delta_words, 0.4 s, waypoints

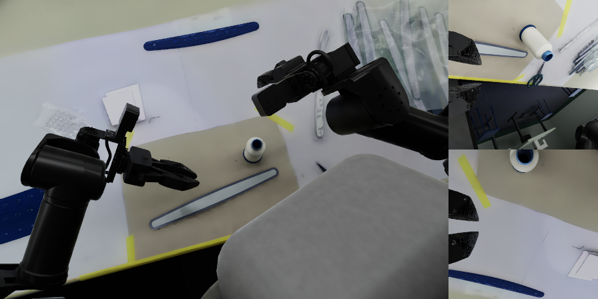R 98 687 335, -35 90 28, -48 -42 77, 14. L -75 715 110, 87 46 -15, 27 -72 -65, 27. Camera 860, 0 97 25, 100 0 0

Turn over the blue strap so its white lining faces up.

done
